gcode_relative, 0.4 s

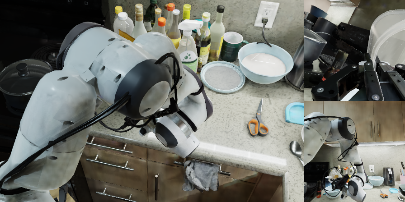R 460 278 185, -1 97 25, 88 -11 47, 7. Camera -2 -335 899, 49 47 -74, 70 -72 0

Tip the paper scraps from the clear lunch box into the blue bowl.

G91 G1 X-0.7 Y0.5 Z-0.5 A-0.1 B0.0 C0.1 S0.0
